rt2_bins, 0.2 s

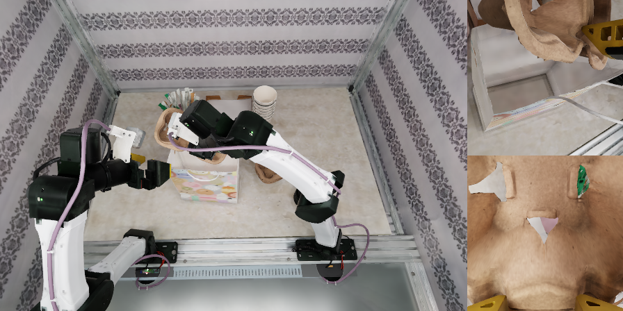R 233 101 358, 53 47 -71, 85 -35 40, 34. L 149 203 372, 54 -54 -64, -43 -84 34, 93. Camera -161 0 948, 50 1 -87, -1 -100 -1

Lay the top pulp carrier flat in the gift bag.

0 123 126 113 112 131 130 174 128 128 128 128 128 128 0
